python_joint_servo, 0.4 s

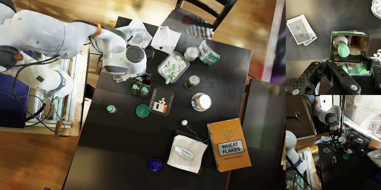R joints 64 4 -55 -143 5 146 107, 466 68 195, 1 0 -100, 98 -19 1, 56. Camera 511 -173 1207, -1 13 -99, 100 8 0
arm.servo_j([1.111, 0.062, -0.957, -2.500, 0.083, 2.540, 1.866])
arm.gripper.move(0.056)

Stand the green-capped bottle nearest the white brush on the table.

arm.servo_j([1.077, 0.191, -0.893, -2.518, 0.302, 2.653, 1.710])
